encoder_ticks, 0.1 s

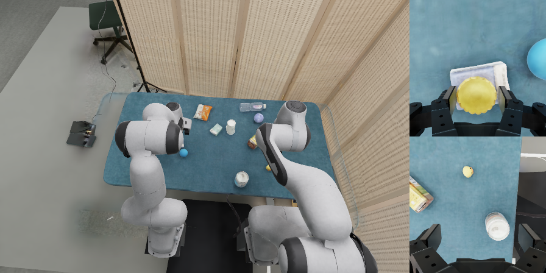R joints 0 -40 1 -153 0 112 45, 330 -246 319, -1 -2 -100, -100 -1 1, 85. L joints 0 20 0 -136 0 156 45, 502 246 48, 0 0 -100, -100 1 0, 48. Camera -167 49 1265, 50 2 -87, 7 -100 1
2053,1589,2056,310,2045,3321,2564,85,2051,2272,2043,495,2047,3823,2564,48

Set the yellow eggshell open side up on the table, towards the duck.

2053,1589,2056,310,2045,3321,2564,85,2051,2273,2043,496,2047,3824,2564,8
